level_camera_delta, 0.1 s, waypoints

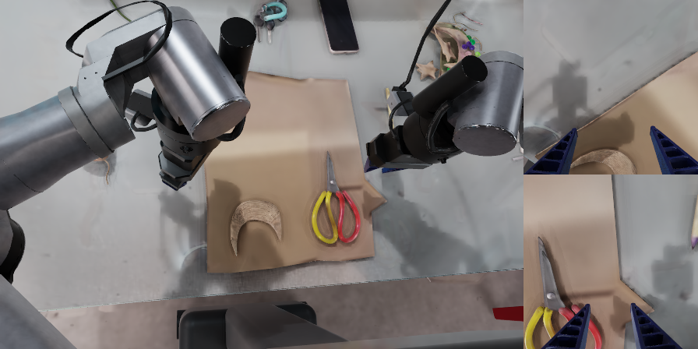R 360 625 183, -2 100 2, 100 2 3, 38. L 5 603 166, 0 100 -4, 52 3 85, 69. Camera 700, 19 95 24, 98 -20 0

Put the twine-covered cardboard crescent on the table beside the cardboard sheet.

R482501472503499497503 L537500478500484500497
